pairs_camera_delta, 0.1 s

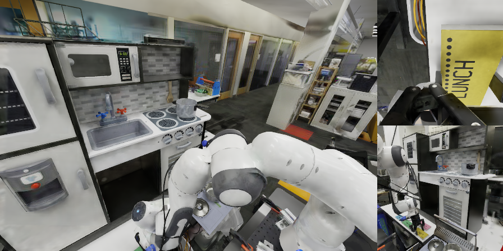R -106 566 815, 25 68 69, -66 -40 64, 64. Camera 907, 6 -87 -48

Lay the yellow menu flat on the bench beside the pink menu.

position x=+1 y=-4 z=-2 rotation rx=-0.1 ry=+0.4 rz=+0.2 grip=+14
